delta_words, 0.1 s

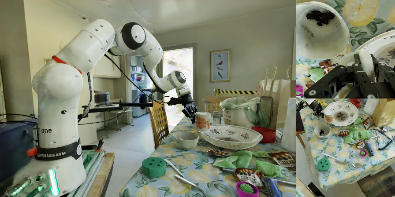R 280 219 872, 28 90 -34, 79 -1 61, 17. Camera 355, 0 8 100, 100 4 0

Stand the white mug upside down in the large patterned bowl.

R right 53 up 10 near 6 tipnear 2 ccw 15 tipright 2 close 17
